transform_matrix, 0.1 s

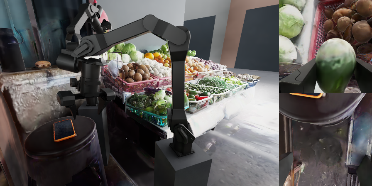R -191 -21 115, -12 18 -98, 99 -10 -14, 86. L 215 416 396, 67 33 -67, -13 -83 -54, 35. Camera -388 -464 343, 70 64 -32, 67 -74 -1
right matrix: 0.123 0.985 -0.118 -0.191 0.978 -0.100 0.182 -0.021 0.167 -0.138 -0.976 0.115; gripper: 0.086
left matrix: 0.735 -0.127 0.666 0.215 -0.444 -0.832 0.332 0.416 0.512 -0.540 -0.668 0.396; gripper: 0.035

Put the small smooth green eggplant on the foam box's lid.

right matrix: 0.123 0.985 -0.119 -0.191 0.978 -0.100 0.183 -0.021 0.169 -0.139 -0.976 0.116
left matrix: 0.842 -0.065 0.536 0.167 -0.386 -0.766 0.513 0.469 0.377 -0.639 -0.670 0.395; gripper: 0.030
